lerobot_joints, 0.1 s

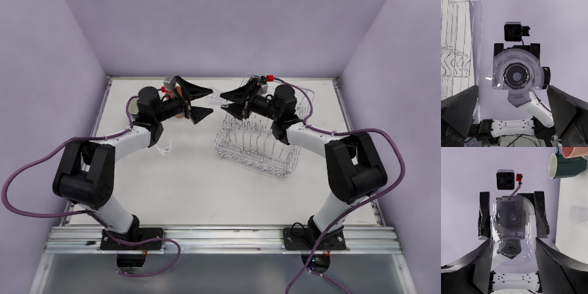R joints 21 101 59 42 -40 90, 392 -5 268, 48 87 -2, -2 -1 -100, 50. L joints -15 97 54 41 43 -90, 394 51 264, 53 -85 -3, 4 -1 100, 87. Camera -111 12 855, 49 0 -87, 0 -100 0
{"right_j1.pos": 21.0, "right_j2.pos": 101.0, "right_j3.pos": 58.6, "right_j4.pos": 41.6, "right_j5.pos": -39.9, "right_j6.pos": 90.3, "right_grip.pos": 56, "left_j1.pos": -15.2, "left_j2.pos": 96.7, "left_j3.pos": 53.5, "left_j4.pos": 40.9, "left_j5.pos": 42.5, "left_j6.pos": -89.5, "left_grip.pos": 99}

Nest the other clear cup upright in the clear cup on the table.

{"right_j1.pos": 21.0, "right_j2.pos": 101.0, "right_j3.pos": 58.6, "right_j4.pos": 41.5, "right_j5.pos": -39.9, "right_j6.pos": 90.3, "right_grip.pos": 9, "left_j1.pos": -16.1, "left_j2.pos": 99.1, "left_j3.pos": 56.8, "left_j4.pos": 40.4, "left_j5.pos": 40.9, "left_j6.pos": -89.6, "left_grip.pos": 99}
